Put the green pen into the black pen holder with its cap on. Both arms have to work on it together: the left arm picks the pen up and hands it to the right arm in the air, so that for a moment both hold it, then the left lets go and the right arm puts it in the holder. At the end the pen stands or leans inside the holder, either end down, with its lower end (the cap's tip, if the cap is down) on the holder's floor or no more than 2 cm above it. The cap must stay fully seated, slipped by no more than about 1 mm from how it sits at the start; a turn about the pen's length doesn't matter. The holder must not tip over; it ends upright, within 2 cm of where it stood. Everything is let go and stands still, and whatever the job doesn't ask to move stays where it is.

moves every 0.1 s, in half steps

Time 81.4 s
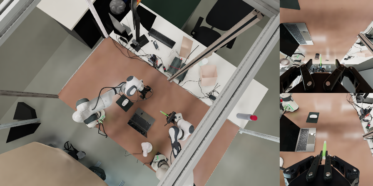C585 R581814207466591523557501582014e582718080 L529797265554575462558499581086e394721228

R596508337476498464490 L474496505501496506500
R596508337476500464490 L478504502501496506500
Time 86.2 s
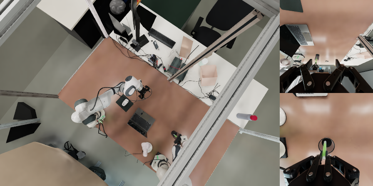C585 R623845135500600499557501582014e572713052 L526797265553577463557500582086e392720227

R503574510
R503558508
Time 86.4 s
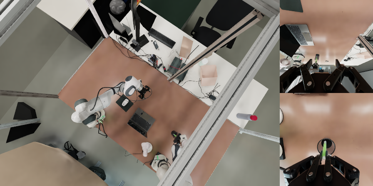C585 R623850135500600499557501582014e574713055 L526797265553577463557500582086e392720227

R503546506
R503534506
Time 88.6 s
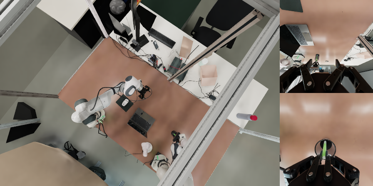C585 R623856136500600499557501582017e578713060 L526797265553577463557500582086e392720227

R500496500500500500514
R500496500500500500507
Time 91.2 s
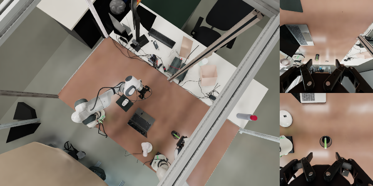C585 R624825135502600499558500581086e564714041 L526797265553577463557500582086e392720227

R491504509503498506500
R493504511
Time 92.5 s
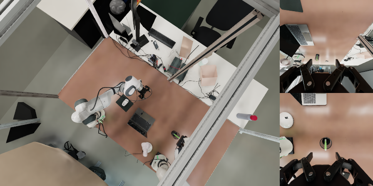C585 R623825136500600500557500582086e565714042 L526797265553576463557500582086e392720227

hold
hold
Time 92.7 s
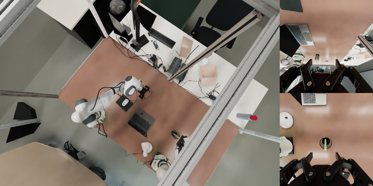C585 R623825136500600500557500582086e565714042 L526797265553576463557500582086e392720227

hold
hold
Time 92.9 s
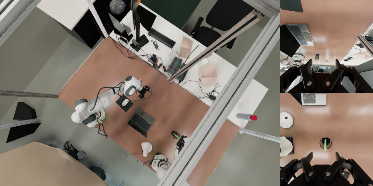C585 R623825136500600500557500582086e565714042 L526797265553576463557500582086e392720227

hold
hold
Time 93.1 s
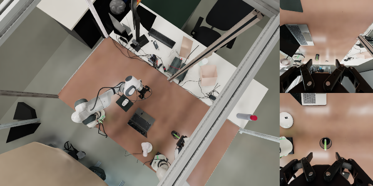C585 R623825136500600500557500582086e565714042 L526797265553576463557500582086e392720227

hold
hold
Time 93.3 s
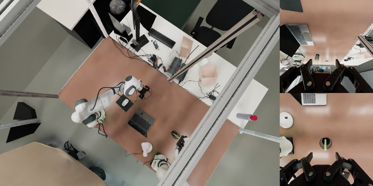C585 R623825136500600500557500582086e565714042 L526797265553576463557500582086e392720227

hold
hold
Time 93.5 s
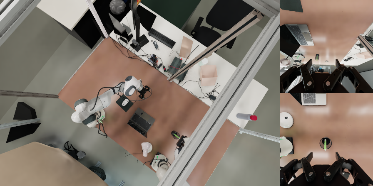C585 R623825136500600500557500582086e565714042 L526797265553576463557500582086e392720227

done
